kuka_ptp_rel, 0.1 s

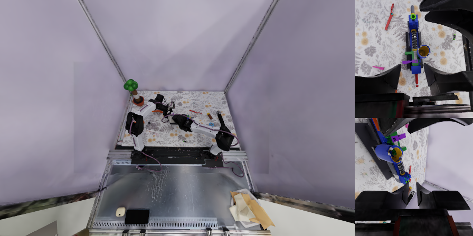R joints 56 91 62 -19 38 -46, 313 -58 162, 82 11 -57, 58 -11 81, 24. L joints -21 109 85 -42 50 59, 356 54 123, -3 -81 -59, -100 3 1, 68. Camera -175 -4 972, 50 0 -87, 1 -100 0

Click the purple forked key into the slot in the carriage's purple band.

R: GRIP(22.9)
L: PTP_REL {A1 -0.09, A2 0.18, A3 -0.63, A4 1.46, A5 0.09, A6 -0.32}
L: GRIP(68.0)
